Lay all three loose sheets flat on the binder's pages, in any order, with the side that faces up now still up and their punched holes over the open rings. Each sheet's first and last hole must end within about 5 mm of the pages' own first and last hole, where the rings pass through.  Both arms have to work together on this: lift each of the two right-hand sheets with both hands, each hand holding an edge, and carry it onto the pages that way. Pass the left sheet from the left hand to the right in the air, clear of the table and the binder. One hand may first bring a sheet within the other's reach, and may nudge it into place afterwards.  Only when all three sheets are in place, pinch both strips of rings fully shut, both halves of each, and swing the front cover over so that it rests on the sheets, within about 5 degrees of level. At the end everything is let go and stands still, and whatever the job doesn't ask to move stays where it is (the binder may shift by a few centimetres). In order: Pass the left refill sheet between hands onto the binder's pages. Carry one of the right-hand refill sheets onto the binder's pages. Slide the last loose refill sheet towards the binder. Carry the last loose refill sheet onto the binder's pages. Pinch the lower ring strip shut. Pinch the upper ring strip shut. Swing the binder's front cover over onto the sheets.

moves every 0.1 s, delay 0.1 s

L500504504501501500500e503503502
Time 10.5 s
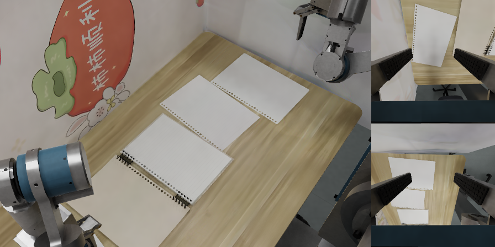C552 R588691459502600501580499440093e580661413 L447701314500600504561497579092e472671271

L499511515503502501500e511509507
L501522529505504502500e522517513
L502531538506506504500e532523517
L503536539506506505500e540525519
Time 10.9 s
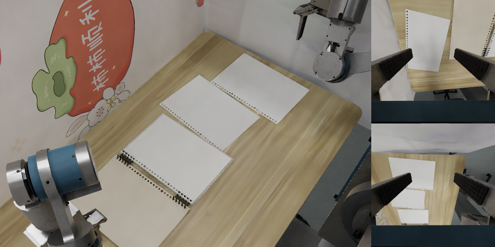C552 R588691459502600501580499440093e580661413 L447708323499600509566494575092e479676274

L503537536505507506500e545524519
L502535531503507507500e546521518
L502529524502506507500e542516516
L501521516501505506500e533511511
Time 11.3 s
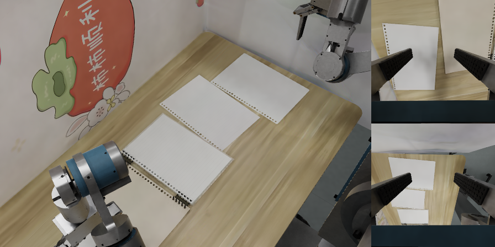C552 R588691459502600501580499440093e580661413 L448724337491598516574496567092e496685282

L500512508500503504500e520506507
L499503503e507502503
L498498501
L497497500
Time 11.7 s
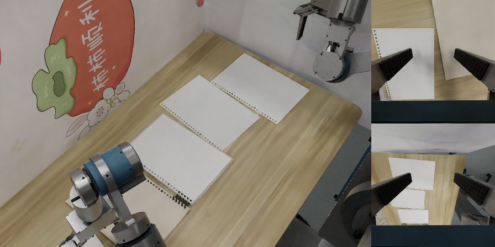C552 R588691459502600501580499440093e580661413 L449729340488598516577499563092e504688285

L497497500
L497497500
L497498500
L498499500
hold
R497499502501499500500e500500500
R489496507504495501500e500501499
R478491512508490502500e500501497
R466485516512486503500e500502496
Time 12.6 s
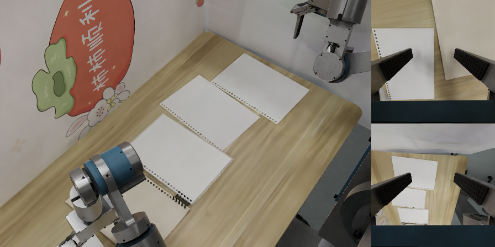C552 R585690461501600504583502444093e580661412 L449729340488598516577499564092e504688285

R454480517515482504500e500503495
R443476513517478504500e500503494
R433473504518475505500e501504494
R425471492518472505500e501504494
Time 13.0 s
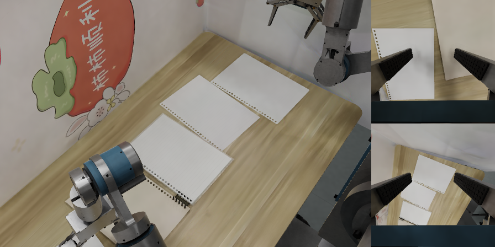C552 R564681467491596526594517472093e581663411 L449729340488598516577499564092e504688285

R421473478517470505500e501504494
R421476464515469505500e501505494
R424482450514469504500e501505495
R431489439512470503500e502505496
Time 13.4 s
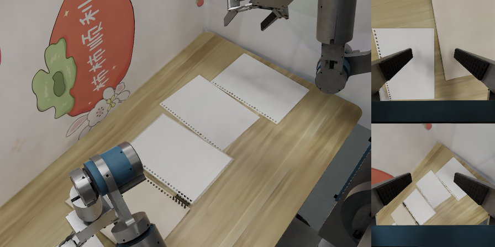C552 R531671456469587539595525519093e581664408 L449729340488598516577499564092e504688285

R442497432509470501500e502505497
R453505429507472500500e502504497
R465510431505476499500e502504497
R476513437504479498500e501503498
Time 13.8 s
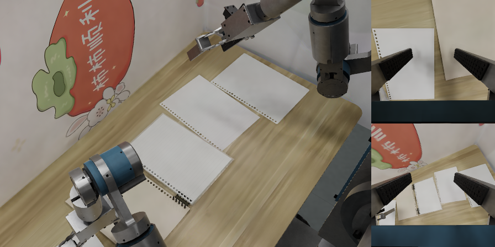C552 R509670427452581533578522559093e582666407 L449729340488598516577499564092e504688285

R484514447503483498500e501503499
R491512461501488498500e501502499
R496508477501493499500e500501499
R498503492e500500500
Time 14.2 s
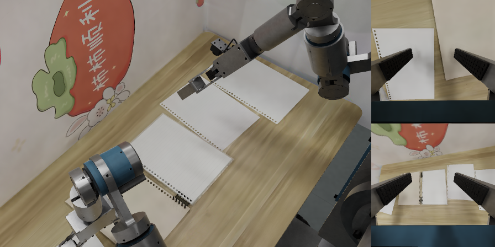C552 R503675408448581525563518575093e582668406 L449729340488598516577499564092e504688285

hold
hold
hold
hold
R500500500500500500460 L500500499500500500460
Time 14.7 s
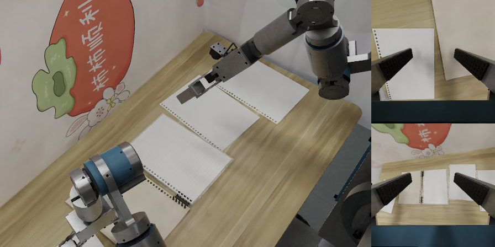C552 R502675406447581525562517576093e583668406 L449729340488598516577499564092e504688285

R500500499500500500460 L500500500500500500460
R500500500500500500460 L500500500500500500460
R500500500500500500479 L500500500500500500462
R500500500500500500495 L500500500500500500478
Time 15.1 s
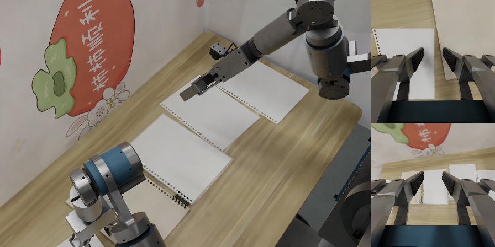C552 R502675406447581525562517576043e583668406 L449729340488598516577499564040e504688285

L500500500500500500491
hold
hold
hold
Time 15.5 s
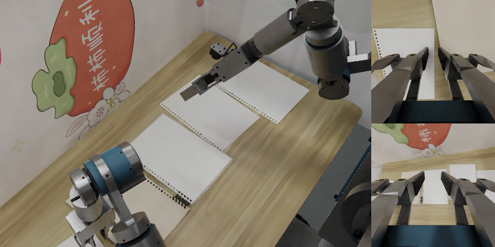C552 R502675406447581525562517576040e583668406 L449729340488598516577499564024e505688284

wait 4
L500507500e503502498
L499520500e509506493
L499523499e509506493
L500512499e505503496
L500503500
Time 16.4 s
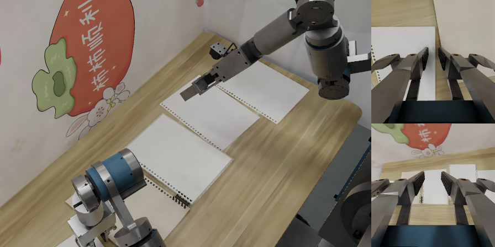C552 R502675406447581525562517576040e583668406 L449735340487598516577499563024e507690283

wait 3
L500501500
L500502500
hold
L500501500e490501489
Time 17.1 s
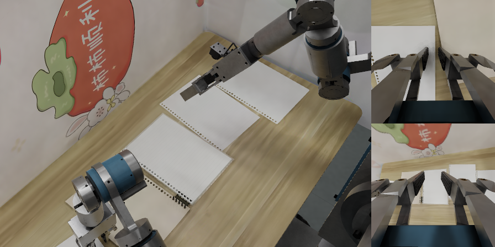C552 R502675406447581525562517576040e583668406 L449735340487598516577499563024e507690282

L500502500e488501486
L499503499
L500503500
hold
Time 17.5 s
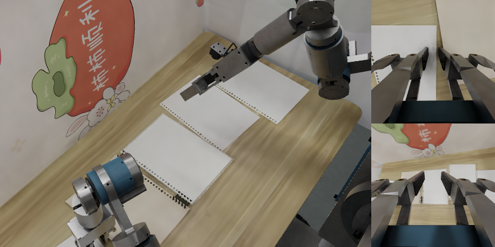C552 R502675406447581525562517576040e583668406 L448736340487598516577500564024e504690279

L501502500
L501502500e492500490
L501503500e491500489
L500500500
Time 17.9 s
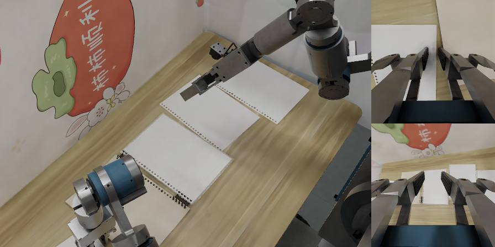C552 R502675406447581525562517576040e583668406 L448737340487598516577500564024e503690278

L500500500
hold
hold
L501501500500500500476
L500500500500500500476
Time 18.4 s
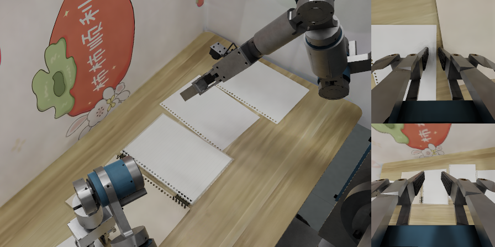C552 R502675406447581525562517576040e583668406 L448737340487598516577500564019e502690277

L500500500500500500487
L500501500500500500493
L500500500500500500493
L500500500500500500493
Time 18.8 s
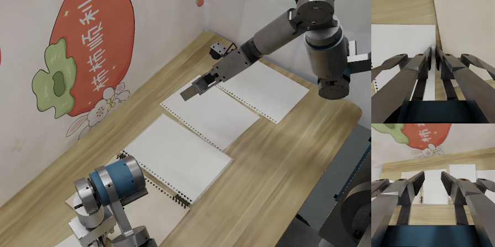C552 R502675406447581525562517576040e583668406 L448737341487598517577499563008e502690277

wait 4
L500496499500496500493
L500493499500491500493
L500485500500494500493
L500478501
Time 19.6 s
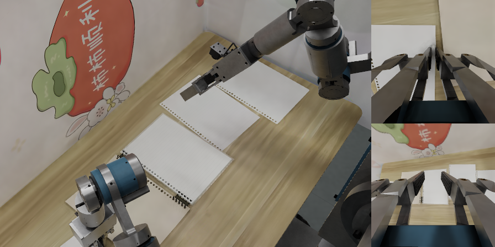C552 R502675406447581525562517576040e583668406 L449736340486598515573500569008e502690278

L504471507e486490510
L510467513e485488515
L513470524501500499493
L513474533502499498493
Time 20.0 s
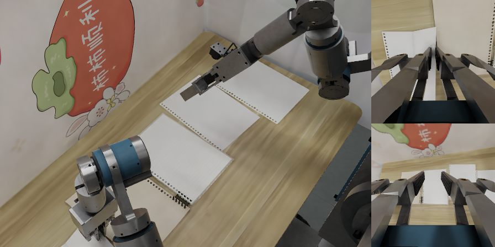C552 R502675406447581525562517576040e583668406 L451724343487598515572499570008e498686284

L514475536502498498493
L514475535503498499493e491482523
L514474536503498499493e488481519
L514475535502499498493
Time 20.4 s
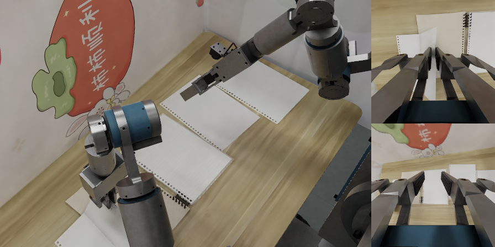C552 R502675406447581525562517576040e583668406 L457713358488598518569495572008e496679296

L514475535502499498493
L514475535502498498493e491477521
L514475535503498498493e487475517
L513475534502499498493
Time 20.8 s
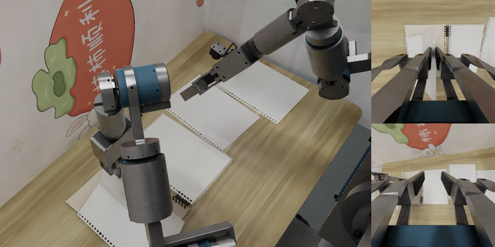C552 R502675406447581525562517576040e583668406 L462703372491598520567491574008e494670305

L512476532502498499493
L513478530502498499493
L511482526502499499493e486478508
L509483523502499499493e481478504
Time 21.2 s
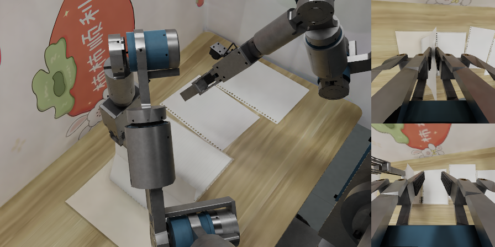C552 R502675406447581525562517576040e583668406 L468694386493597523564487575008e493660313

L506486517
L506488516501499499493
L506489515e490484503
L505490513501500499493e485483500
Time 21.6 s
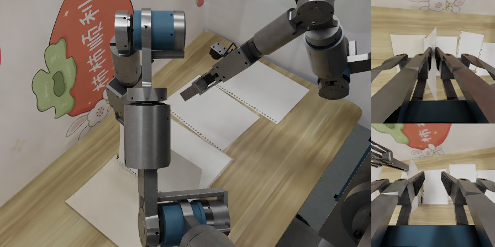C552 R502675406447581525562517576040e583668406 L471689393494597524563485576008e489653316

L504491511
L504492511501499499493
L505492512e490485500
L505492511e486482498
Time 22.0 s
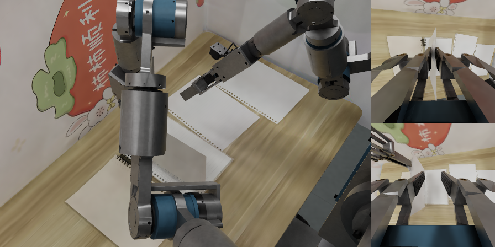C552 R502675406447581525562517576040e583668406 L473685398495597525562483576008e486647317

L501495505
L499498502
hold
hold
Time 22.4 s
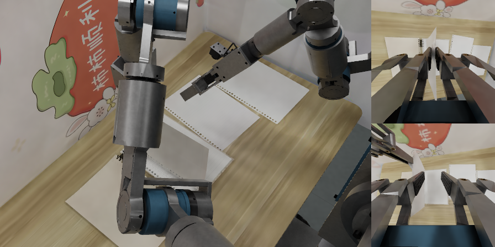C552 R502675406447581525562517576040e582668406 L473683401495596526562483576008e483643317

hold
R494499495e497496503
R481499483500498500500e490487508
R469500473501497501500e485478515
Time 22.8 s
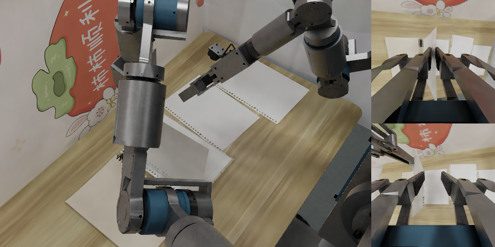C552 R500676404447581524562518576040e581666407 L473683401495596526562483576008e483643317

R467505471e483473517
R473508478500500499500e484473515
R483506489e489480510
R493502497e495491504
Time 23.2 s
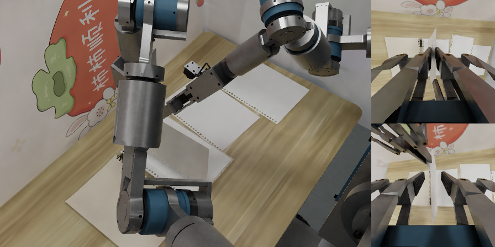C552 R488678394447581524561518577040e576657413 L473683401495596526562483576008e483643317

hold
hold
hold
hold
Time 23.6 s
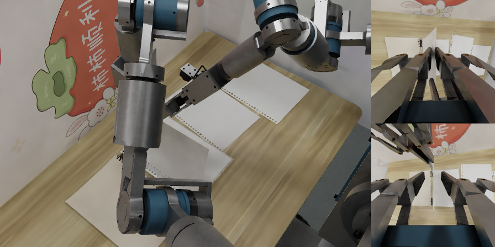C552 R487678393447581523561518577040e575655414 L473683401495596526562483576008e483643317

hold
hold
R497510500e502502503
R494532499e507508511
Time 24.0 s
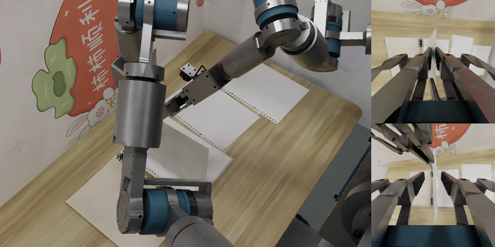C552 R487679393447581523561518577040e575656414 L473683401495596526562483576008e483643317

R495538500e508510513
R499520501e504505506
R500504500
hold
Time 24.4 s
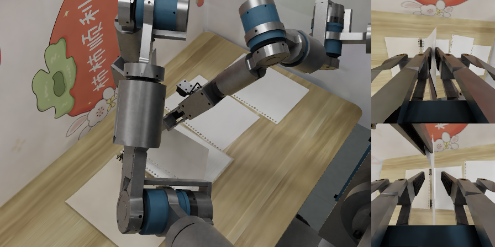C552 R486689393447581524561517577040e577659418 L473683401495596526562483576008e483643317

hold
hold
hold
R500500501500501500461
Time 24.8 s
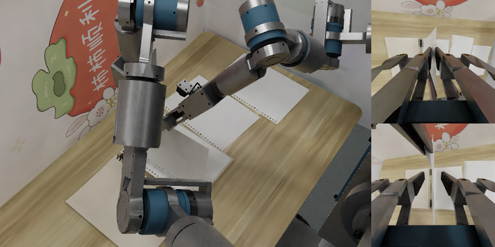C552 R486689393447581524561517577040e577659418 L473683401495596526562483576008e483643317

R500500500500501500461
R500501499500500500474
R500500501500500500488
R500500501500500500488
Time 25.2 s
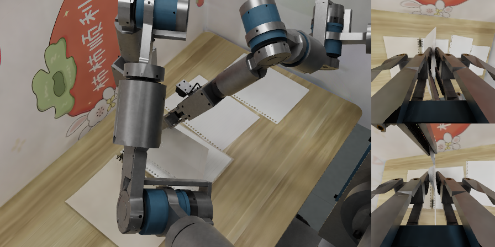C552 R485688392446581523560519577014e577659418 L474683401495596526562482577009e483643317

R500500501500501500488
hold
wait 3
L500500499500500500519
L500500499500500500519
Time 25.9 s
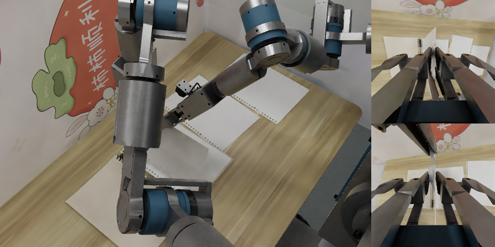C552 R485688392446581523561519577013e577659418 L474683401495596526562482576010e483643317

R500501501500500500490 L500500500500500500515
R500500500500500500493
R500500500500500500493
R500500499500500500493
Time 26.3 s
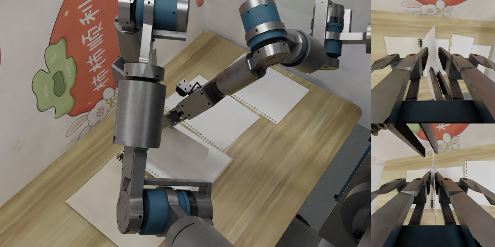C552 R485689393446581523561518577009e577659418 L474684401495596526562483576025e482642317

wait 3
L500488500
L500475500
L492467491
L484465481e478476490
L483464472e474479485
